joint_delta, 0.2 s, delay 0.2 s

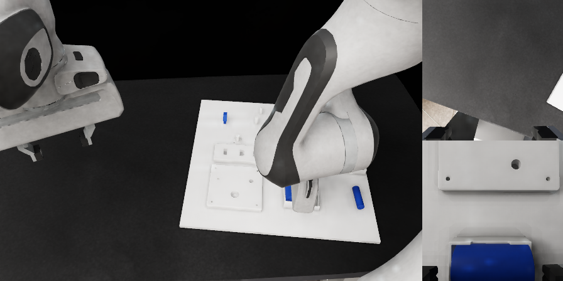R joints 1 18 3 -154 -5 173 -27, 396 -211 45, 1 1 -100, 99 -17 0, 75. L joints -5 -30 -5 -162 -4 132 19, 334 190 256, 0 -1 -100, 33 -94 1, 58. Camera -121 3 710, 70 -6 -71, -8 -100 0

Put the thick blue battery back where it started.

R515508488507492500517502 L500500500500500500500499
